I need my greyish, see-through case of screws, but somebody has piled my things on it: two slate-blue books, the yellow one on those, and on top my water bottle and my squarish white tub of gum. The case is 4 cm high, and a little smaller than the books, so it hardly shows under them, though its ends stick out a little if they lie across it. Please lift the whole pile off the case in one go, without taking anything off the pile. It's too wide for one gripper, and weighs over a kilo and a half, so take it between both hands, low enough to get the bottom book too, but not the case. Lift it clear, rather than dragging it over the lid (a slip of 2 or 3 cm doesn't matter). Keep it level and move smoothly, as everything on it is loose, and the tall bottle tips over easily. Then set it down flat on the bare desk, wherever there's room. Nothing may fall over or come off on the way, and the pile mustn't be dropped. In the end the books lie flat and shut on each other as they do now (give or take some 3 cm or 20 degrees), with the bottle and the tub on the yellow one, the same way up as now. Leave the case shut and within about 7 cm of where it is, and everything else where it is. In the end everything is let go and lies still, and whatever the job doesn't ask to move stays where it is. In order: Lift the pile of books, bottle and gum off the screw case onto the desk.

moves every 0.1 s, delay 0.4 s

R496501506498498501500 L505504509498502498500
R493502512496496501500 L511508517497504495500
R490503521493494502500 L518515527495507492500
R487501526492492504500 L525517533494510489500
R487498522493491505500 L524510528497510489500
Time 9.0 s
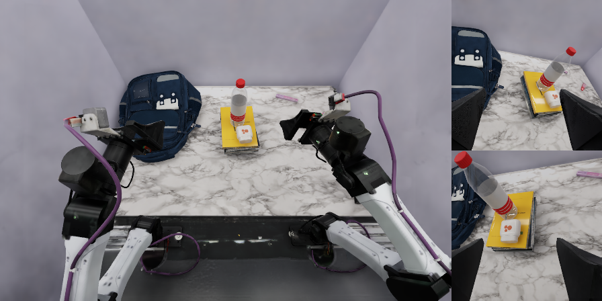C560 R557633355474521594593530519089 L448611339520497598590461480089

R486499521492490506500 L526507524499510488500
R487498520492489507500 L527506521500511486500
R487498524492489508500 L529507521499511486500
R488505526491489508500 L529509521499511485500
R489510526489488509500 L531512520498511485500
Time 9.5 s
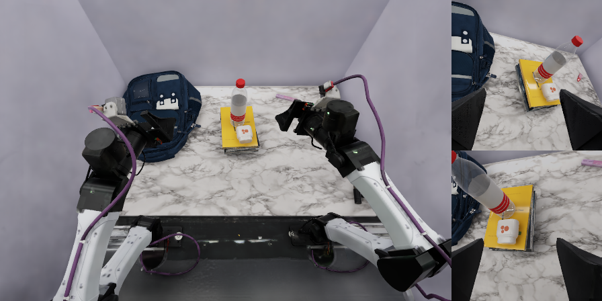C560 R555639365470533589592533519089 L454624351527511596585451481089

R489509525490488509500 L530514517498511485500
R490509525490489510500 L530515514497511484500
R490510524490489510500 L530515513497510484500
R490511524490489510500 L530516511497510484500
R492513525489489511500 L530517509496510485500
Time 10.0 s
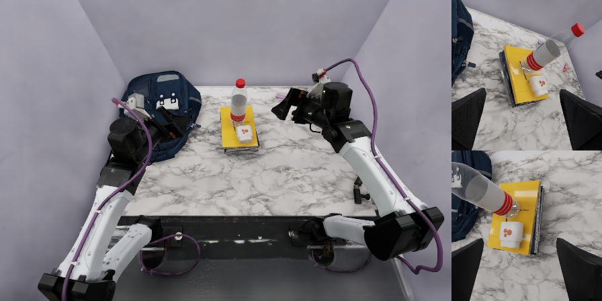C560 R553643376460542582588541522089 L463635359538516591576439479089

R492516524489490511500 L529518507496510485500
R492516522489490512500 L528517505496509485500
R491518521488491512500 L528518503495509485500
R490519521488491512500 L528519501495509485500
R490519521488491512500 L527518501495509485500
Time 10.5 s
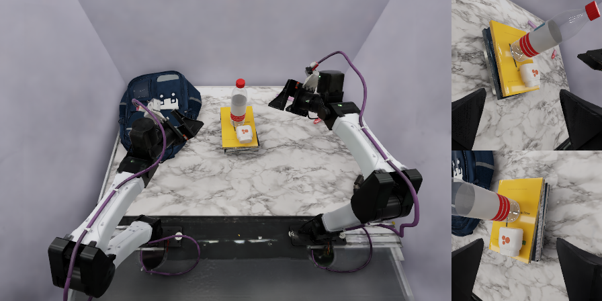C560 R552652389448549570581554522089 L474652364551523583563425482089

R489523520488491513500 L527520498494509485500
R488525519487491514500 L526520497494509485500
R488525517487492514500 L526519496494509486500
R487526516487492515500 L525519494494508486500
R486526515487493515500 L525518493493508485500
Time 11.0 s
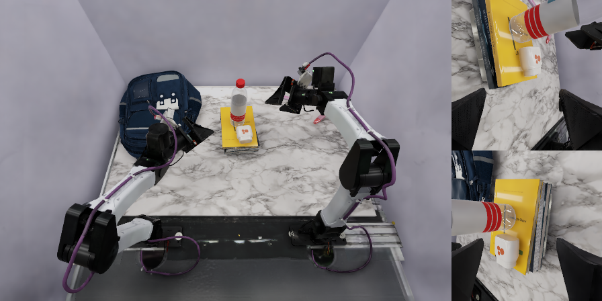C560 R551664400438553558573565519089 L483668364561528574551415490089

R486524513487493515500 L524516492494508486500
R485525512487494516500 L523515492493508486500
R485523509488494515500 L521511491494507487500
R486520506489495515500 L519508491495507488500
R487514507492495513500 L516504492496506489500
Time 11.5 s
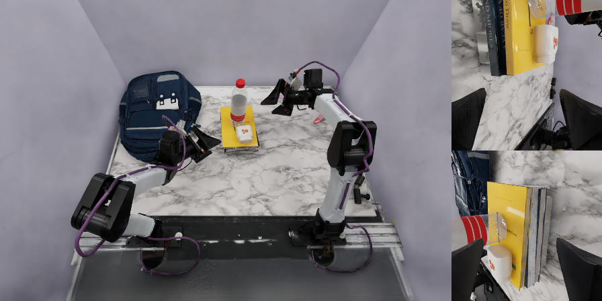C560 R548677408429553546564576512089 L491683361569532565541409501089

R489507506494495512500 L513500494497505490500
R490502505496496511500 L511497494499504491500
R491499503497496510500 L510496495499504492500
R492499501497496509500 L509495495500504494500
R493499501498496508500 L508495496500504494500
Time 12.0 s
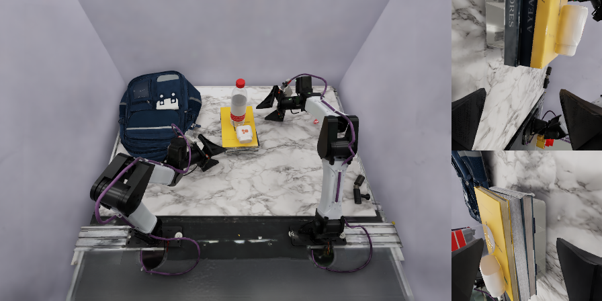C560 R544691412421550536554584501089 L497694357576534556533406513089

R493499501498497507500 L507495496500503495500
R493500500498497507500 L507497496500503495500
R493500501498497507500 L506498495499503495500
R495497501499497507500 L505496497500503496500
R496495501500497506500 L504494498501503496500
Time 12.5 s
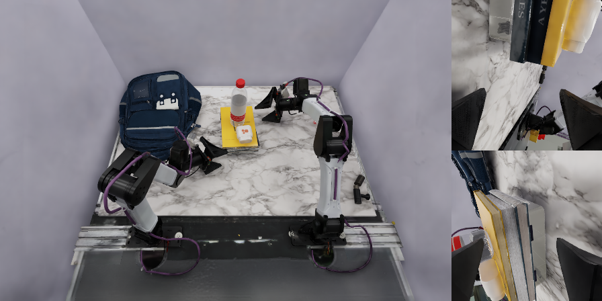C560 R542695414417546532548588497089 L499697355579533552528406517089

R496492500501497505500 L504491499503502497500
R496491500501497505500 L504491499503502497500
R497491500501497504500 L503492500503502497500
R497492499501497504500 L503492500502502497500
R497494499500498504500 L503493500502502498500
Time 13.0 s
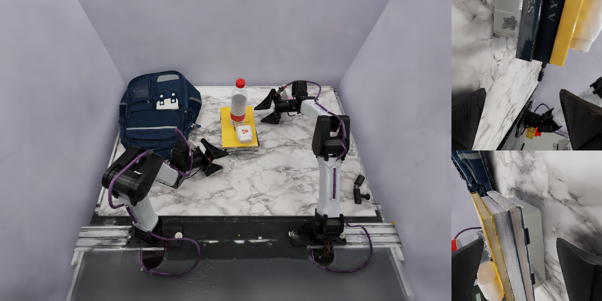C560 R541697414416545531546589495089 L500698354580533550527406519089

R498497497500498503500 L502496500
R499499498 L501497500
L501497501
R500502499 L500498501
R500503500
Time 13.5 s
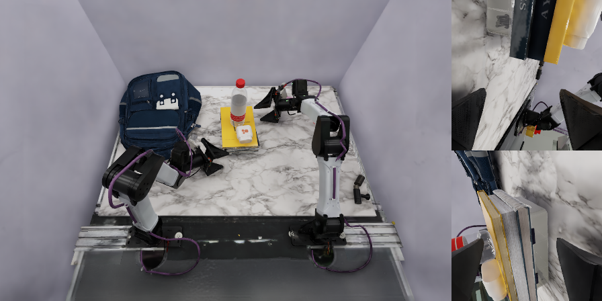C560 R541695415414542530543590497089 L500697354581531549525405518089

R501503500
R500503500
R500502500
hold
hold
hold
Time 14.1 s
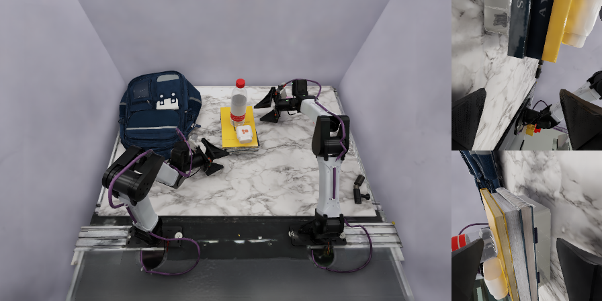C560 R540695414413540529541591498089 L501697354582530549525405517089

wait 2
R493502504 L502499511
R486503509 L503499521500499500500
R479503512501499499500 L505500529
R474501512 L505505528
R475498509 L501510521497498501500
R479496507 L501511515496498501500
R484496509502501498500 L502510512497498501500
R488497511502501498500 L502508512497498501500
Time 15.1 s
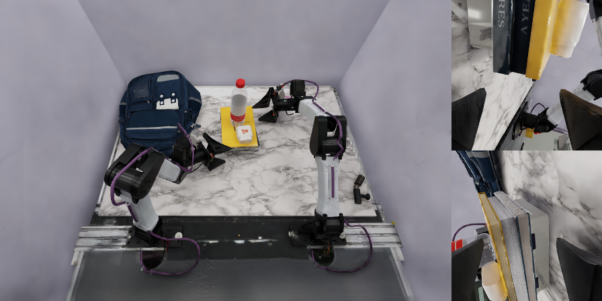C560 R537697417413540528541591498089 L503694361582527550524404514089

R488498510502501498500 L503507512497498501500
R489498507 L502507510497498501500
R489499504 L503508508497498502500
R488498504 L504509507497498502500
R488498505 L504509507497498502500
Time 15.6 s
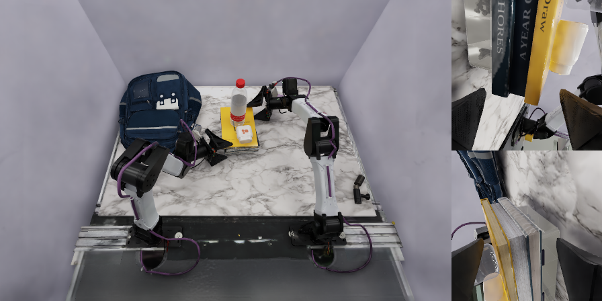C560 R531696418412539527541591500089 L505695365582527550524404514089

R491498505 L503509507497497502500
R494499504 L501510505497497502500
R496499503 L500510504497497502500
R498499503 L499509504497497501500
R497498503 L499509504497497501500
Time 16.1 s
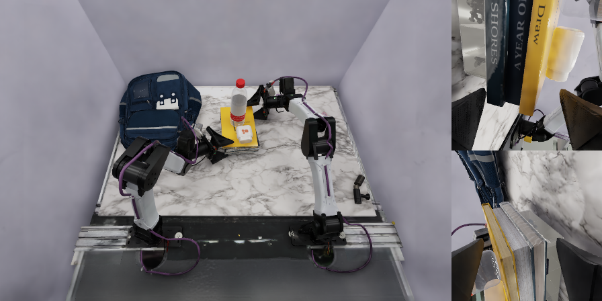C560 R528696419412539527541591500089 L506694367582527550523404514089

R497498503 L500508503498498501500
R497498502 L500504503
R498499501
hold
hold
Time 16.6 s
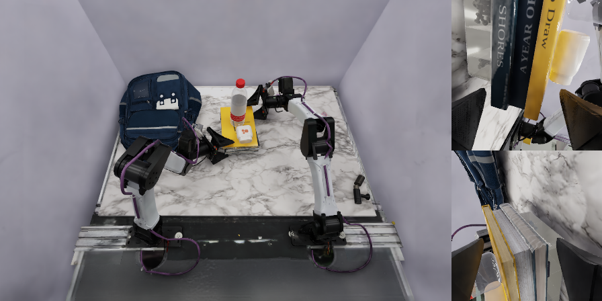C560 R527696420412540527541591500089 L506696367581529550524404517089

hold
hold
R502499500501500500491 L498500499500500500490
R503499501501500500491 L496500499500500500490
R503499501501500500460 L496500499500500500460
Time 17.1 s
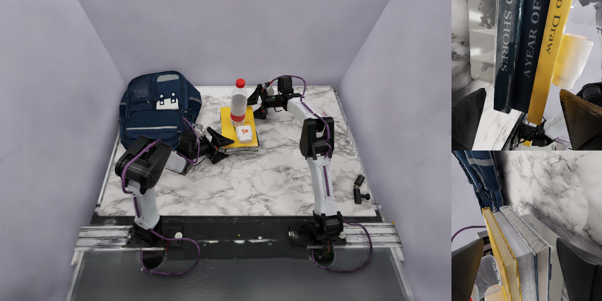C560 R526696420413541528543590500089 L506697368581530551524404517089

R503499501501500500460 L497500498500500500460
R502499501501500500460 L498500498500500500460
R502497500500500500460 L498499498500500500460
R502497500500500500460 L498499498500500500460
R502497500500500500460 L498500498500500500460
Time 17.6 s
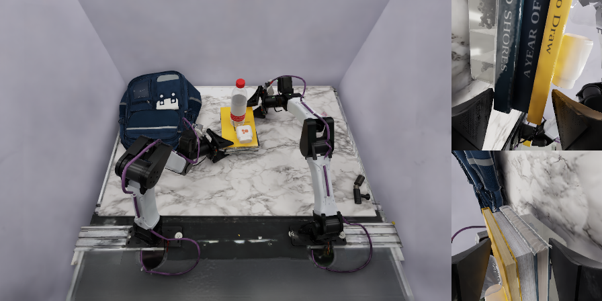C560 R526697420413541528543590500067 L506697368581530551524405517065

R502487500 L498495498
R501476500501499501490 L498490498
R500476499 L498490498
R500468499502499503490 L498485498502500500490
R500459499503499505490 L498479498503500500490
R500456499504499505490 L498475498503500500490
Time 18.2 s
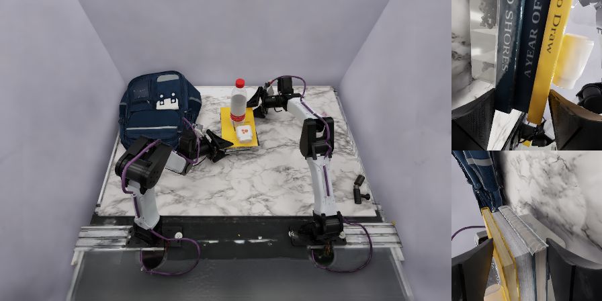C560 R526697420413541527543590500064 L506697368581530551524405518061

R500452500505499506490 L498471498504501500490
R500451501506499506490 L499470499505501500490
R500450502508499506490 L500470500506501499490
R501450503509499505490 L501470501507502499490
R501450504510499505490 L501470501507502498490
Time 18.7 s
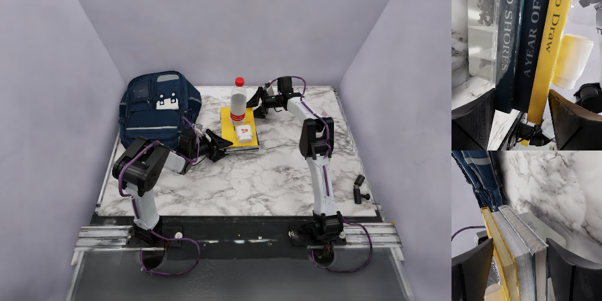C560 R527697419413543526543590496064 L506695367580531551525405520061

R501451504511499505490 L502470501507502498490
R501452504511498505490 L502470502508502498490
R501452505512498505490 L502470502508503498490
R501453505512498505490 L503471502509503498490
R501453505512498505490 L503471502509503498490
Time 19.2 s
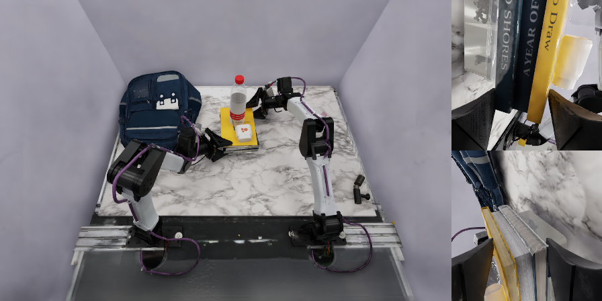C560 R526697418413543525543590492064 L505693367579534551526406522061

R501453505512498505490 L503472502509503498490
R501453505512498505490 L503472503509503498490
R501453506513498505490 L503473503509503498490
R501454506513499505490 L503475503509503497490
R502455506513499504490 L503478503510503497490
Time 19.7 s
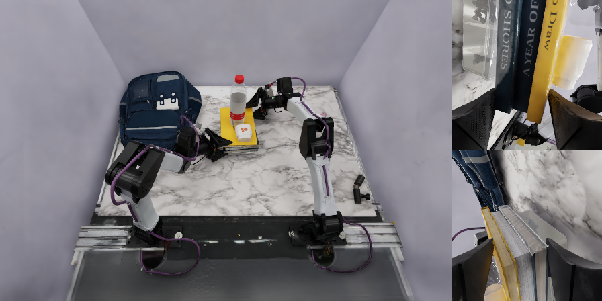C560 R526697418413543525543590491064 L505693366579535551526406523061

R501461506512499504490 L504481503509503497490
R501470505510498503490 L504486502506502497490
R500485502506498503490 L504493500502502497490
R499498500 L503499497499501497490
R498505500 L502503496497501498490
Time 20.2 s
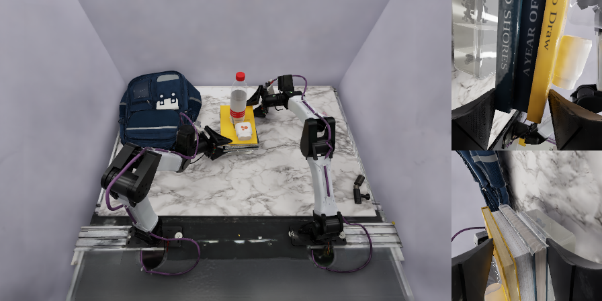C560 R526691419413541526541591495064 L504689367579533552527406519061

R498507500 L502503497497501498490
R498507500 L501504497497501499490
R498507500 L501504497497501499490
R502507497498501498490 L504504495497501498490
R506508494497502497490 L506504492496502497490
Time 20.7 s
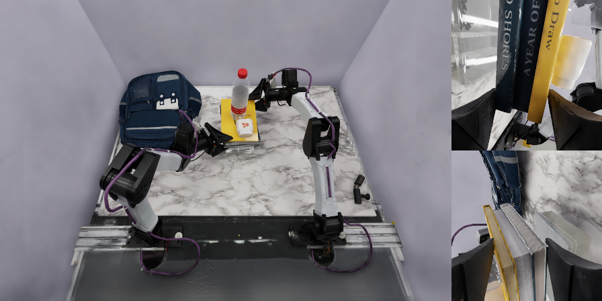C560 R527684420411536528538592503063 L505685368580528553526404513060

R516508487497503497490 L513504487497503498490
R525508480497505497490 L518505482498504499490
R534505474499506497490 L525505477500505500490
R537501472500506498490 L527504476501505500490
R529498478502505498490 L521504481503503501490
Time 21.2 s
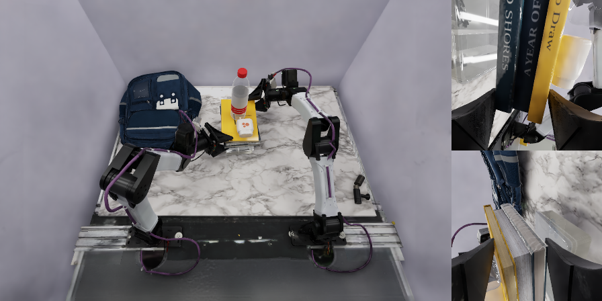C560 R528685419411536528538592502062 L506685367581528551523404516060

R528499477502505499490 L521504480503503501490
R529501476502505499490 L521505479503503502490
R526504477501505499490 L519506480502503502490
R528503476501505499490 L521506479502503502490
R529503475501505499490 L522506479502503502490
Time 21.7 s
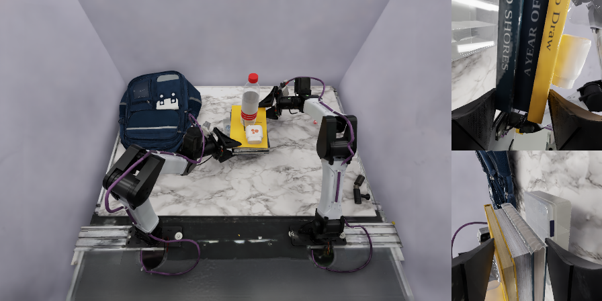C560 R541685409414538533539592497062 L515684359585527544523404516059

R526504477500504499490 L520506480502502502490
R529505475500505499490 L522506479501503502490
R530506474500505499490 L523507478501503502490
R528508476498505499490 L520508480500503502490
R530512475499505499490 L522511480501503503490
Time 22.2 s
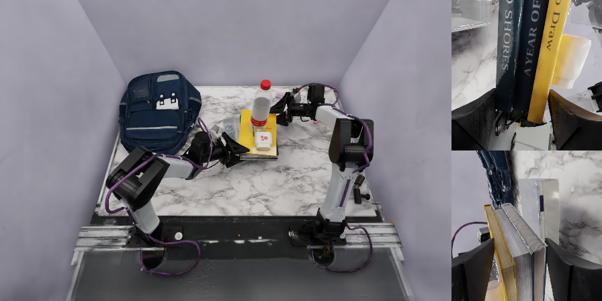C560 R552684400416537539539592496062 L524684352588527539524404513059

R532516475499506499490 L523515480501503503490
R531519475498506499490 L522518481501503503490
R533526475499507500490 L524525481501503504490
R532530477500506501490 L523529483502503505490
R527528481500506501490 L520528486502503505490
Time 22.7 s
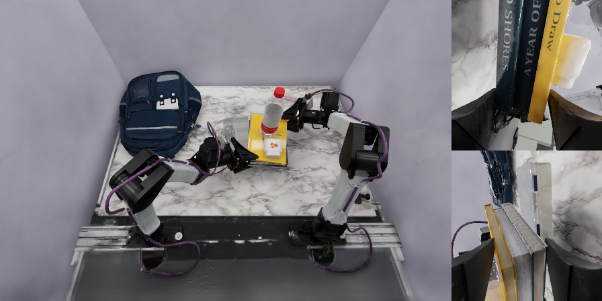C560 R561683392417536543538592496061 L530684345590526535524404511059

R525530483501505501490 L518531487503502506490
R521529486502504501490 L516532489504501506490
R517527488501504501490 L513530491504501506490
R514530489501503502490 L510531492504500506490
R510531491500503502490 L507531493503500506490
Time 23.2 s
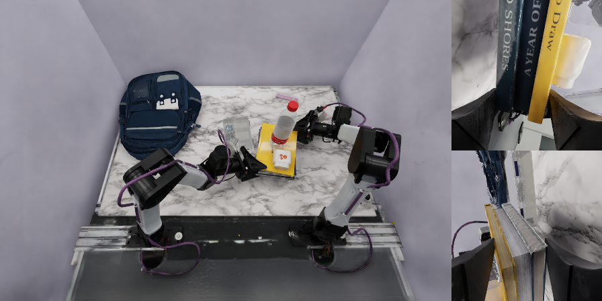C560 R572690382420534549536593495061 L539691338592528529526404508059

R508533493 L506532494502499506490
R506532494497502502490 L504529495501499506490
R504533494496501502490 L502528495500499506490
R503532494495501502490 L501527495499499506490
R503533494495502502490 L500528495499499506490
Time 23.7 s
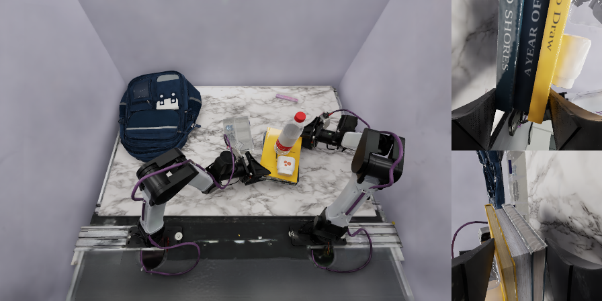C560 R577693380421529553535594500061 L542696336592527529528404502059

R503534494495502502490 L500528495499499506490
R503533493495502502490 L500528494499499507490
R502533493495502502490 L500527494499499506490
R502529494495502502490 L500524495499499506490
R502527494495502501490 L500522495499499506490
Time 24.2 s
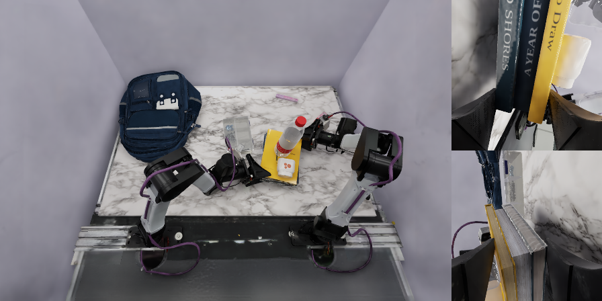C560 R578697380420528554534594502061 L543700336592527529528404501059

R502525494494502501490 L499520495499499506490
R502524494494502501490 L499519495499499506490
R502525494494502501490 L499519495498499506490
R502525494494502501490 L499519495498499505490
R502524494493502501490 L499518495498499505490
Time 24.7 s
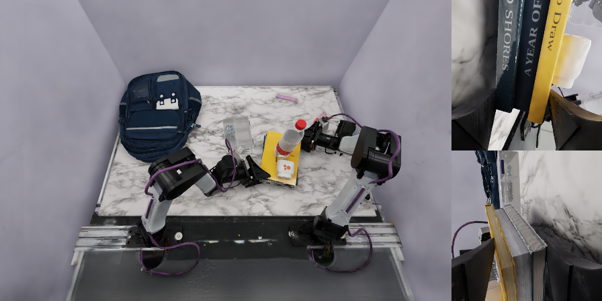C560 R578699380420526554533594503061 L543702336591528529529404500059

R502518495494502500490 L499514496499499504490
R501510497495502499490 L498510498500499504490
R499508497496501498490 L498510499500500504490
R499508497496501498490 L497510499500500504490
R499508498496501498490 L497509499500500503490
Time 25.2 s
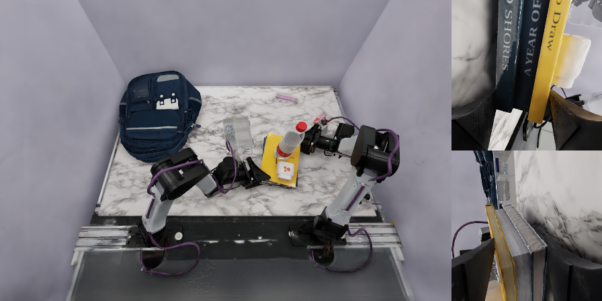C560 R578702379419526553531595501061 L543704335591529529530405501059

R499508498497501499514 L497509499500500503490
R499508498497501499511 L497509499500500503490
R499507498497501499510 L497509499500500503490
R499511497497501498500 L497509499499500503490
R500512498497501497500 L497509499499500503490
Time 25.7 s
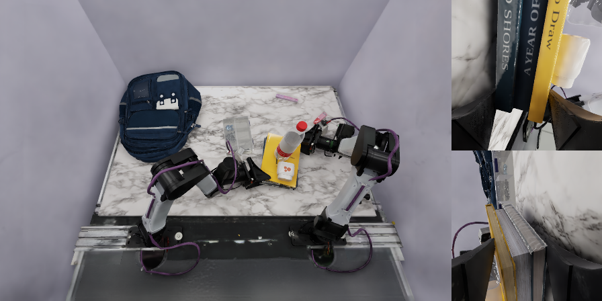C560 R578703379419526553531595500061 L544704335591529530530405501059

R500512498497502497500 L497509499499500503490
R503510501494502493500 L497509499499500503490
R505508505492502490500 L497508499499500503490
R512508509490501487500 L497509499497500503490
R519507513490501485500 L497509500496500503490
R525505515492500486500 L497509500494500502490
R527505515492500488500 L497509501491499502490
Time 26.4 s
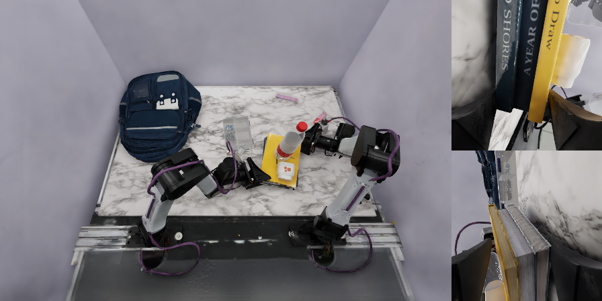C560 R578702379419526553530595499070 L544704334591529530530405501059

R521506507488500494500 L497509500492500502514
R511510497483499499500 L497509500492500502512
R503502494482498503500 L497506500492500502511
R501490497484498505500 L496508501492498504500
R499480497486499506519 L493509498490497510500
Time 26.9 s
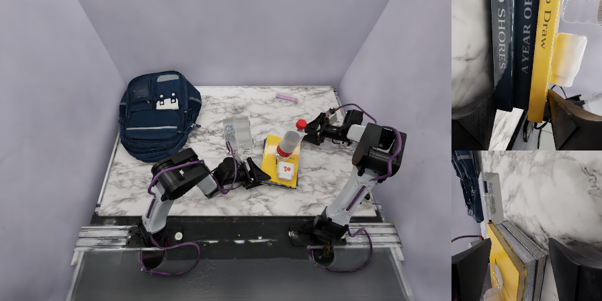C560 R589699389428541556550587500071 L544704335591529530530405501058

R496477496486499506519 L491510495488497516500
R492484491486499507513 L484511488487497520500
R490490489486499507500 L477511482487497522500
R488500487486499507500 L469511478488497518500
R488504487487499507500 L464511476489497514500
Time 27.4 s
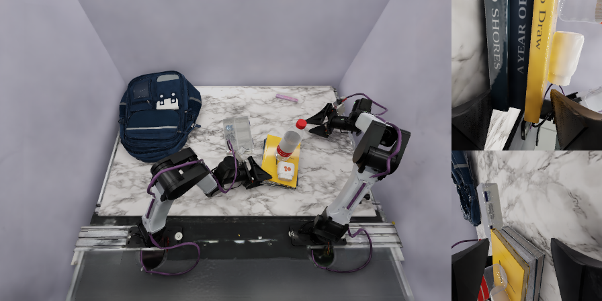C560 R596692395431546555554584497082 L544703334591530528531405501067

R489506488488499507500 L458503480491497508500
R489507489489499506500 L455496486493496504500
R489507490490499506500 L456486496495496501500
R490507490490499506500 L461478503496495498500
R491507491491499505500 L468471510498494496500
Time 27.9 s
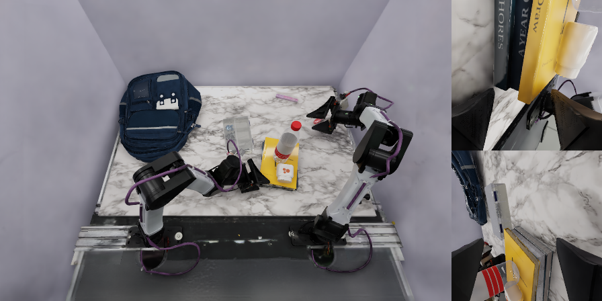C560 R597686396430548554553585494089 L537704327585547524547412507068

R493506492492499505500 L480471511499494494500
R494503494495500504500 L486470510500495493520
R496499497498500502500 L488473510500495493520
R497497499 L487474511500495493514
R497497500 L488473512501494493500
